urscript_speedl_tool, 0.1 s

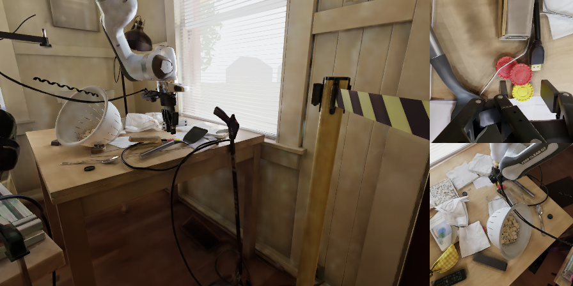R -196 231 990, 2 100 1, -54 0 84, 45. Camera 283, 0 28 96, 100 0 0

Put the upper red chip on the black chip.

speedl(in_tool([-0.001, 0.006, 0.001, 0.00, 0.00, 0.00]), a=5)
rq_move(126)
